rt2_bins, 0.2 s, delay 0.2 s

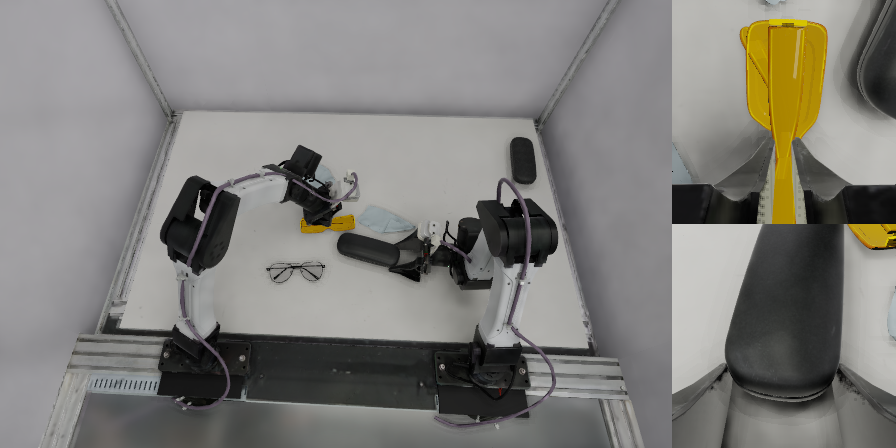R 264 -123 17, 12 99 -12, 99 -12 0, 60. L 358 47 28, 8 -61 -79, -99 -16 2, 11. Camera -182 -12 960, 49 4 -87, 5 -100 -2

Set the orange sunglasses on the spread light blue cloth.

0 128 128 128 128 128 128 102 128 127 128 128 128 128 241
